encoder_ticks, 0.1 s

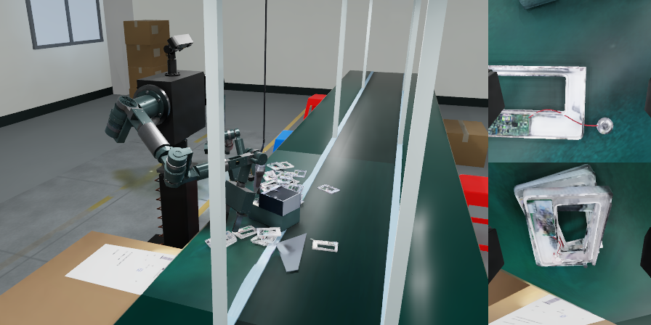R joints -31 64 19 -86 61 112 3, 389 -310 74, -18 -29 -94, 79 -61 4, 80. L joints -92 -101 158 -109 14 98 -23, 356 21 59, 31 -25 -92, -64 -77 -1, 80. Camera 947 -1675 866, -32 88 -34, 94 34 0
1697,2774,2265,1064,2745,3321,2084,80,1007,893,3841,812,2211,3168,1791,80

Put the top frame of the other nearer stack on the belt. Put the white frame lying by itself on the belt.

1684,2776,2261,1078,2738,3304,2074,80,1018,911,3839,818,2210,3133,1794,42
